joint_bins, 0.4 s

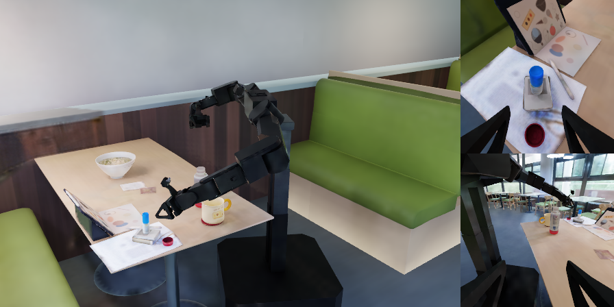R joints -51 80 68 -94 -7 74 -75, 374 -318 228, -16 99 -2, 99 16 0, 71. L joints 47 -81 -69 74 76 -29 -8, 567 513 135, 75 -34 -57, -41 -91 -1, 60. Torso joints 100. Base. Camera 473 1933 879, -11 -93 -34, -99 11 0

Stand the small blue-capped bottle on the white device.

128 128 128 128 128 128 128 184 128 122 128 133 130 127 127 159 128 128 128 128
